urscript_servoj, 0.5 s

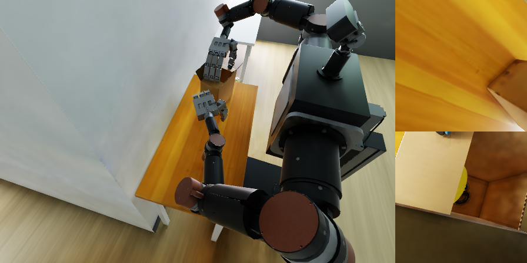R joints -5 59 114 29 -134 -104 55, 407 -395 236, -7 -5 -100, -51 -85 8, 115, tips -102 -42 147, -147 -179 139, -118 -195 138, -89 -213 135. L joints -133 -100 -9 63 -118 14 -117, 359 -97 169, -19 -16 -97, 89 -45 -10, 140, tips -104 37 147, -156 203 128, -125 218 129, -92 230 129. Camera 194 601 942, 22 -57 -79, -93 -36 0
servoj([-0.0822, 1.0253, 1.9970, 0.5062, -2.3475, -1.8179, 0.9665]) # right
rq_move(48) # right
set_thumb([-0.102, -0.042, 0.147]) # right
set_index([-0.147, -0.179, 0.139]) # right
set_middle([-0.118, -0.195, 0.138]) # right
set_ring([-0.089, -0.213, 0.135]) # right
servoj([-2.3250, -1.7392, -0.1574, 1.0917, -2.0631, 0.2435, -2.0380]) # left
rq_move(8) # left
set_thumb([-0.104, 0.037, 0.147]) # left
set_index([-0.156, 0.203, 0.128]) # left
set_middle([-0.125, 0.218, 0.129]) # left
set_ring([-0.092, 0.230, 0.129]) # left

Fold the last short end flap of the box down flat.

servoj([-0.0557, 1.0194, 1.9945, 0.5222, -2.3508, -1.8178, 0.9755]) # right
rq_move(43) # right
set_middle([-0.116, -0.193, 0.138]) # right
set_ring([-0.088, -0.211, 0.136]) # right
rq_move(5) # left
set_thumb([-0.103, 0.038, 0.147]) # left
set_index([-0.156, 0.203, 0.129]) # left
set_middle([-0.124, 0.217, 0.129]) # left
set_ring([-0.091, 0.229, 0.130]) # left
